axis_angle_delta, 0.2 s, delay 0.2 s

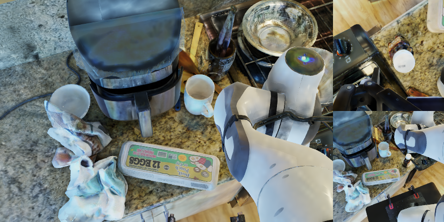R 393 -135 196, 1 0 -100, 27 96 0, 86. Camera 57 113 1070, 42 -1 -91, -3 -100 0

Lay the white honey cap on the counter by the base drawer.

position: 0.3 -0.2 -5.4; rotation: -0.40 0.20 -0.89 0.1
